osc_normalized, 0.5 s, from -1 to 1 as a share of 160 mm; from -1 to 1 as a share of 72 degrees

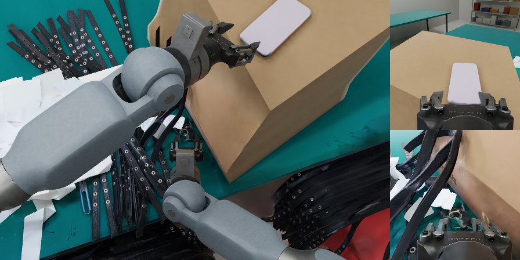R 685 21 14, 82 -1 -57, -2 -100 -1, 43. L 727 -104 422, 66 -57 -49, -66 -75 0, 67. Camera 180 3 1125, 43 0 -90, -1 -100 0

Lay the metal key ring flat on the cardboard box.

[-0.202, -0.034, 0.035, 0.000, 0.000, 0.000, 1.00, -0.507, 0.666, -0.237, 0.045, 0.071, 0.153, 0.29]
